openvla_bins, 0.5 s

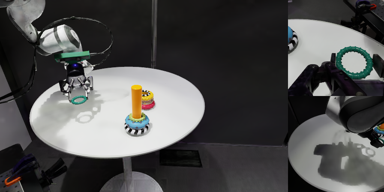R -273 12 743, 27 86 -43, -95 17 -24, 65. Camera 482, -1 -87 -49

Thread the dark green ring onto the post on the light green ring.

224 87 86 128 114 120 132
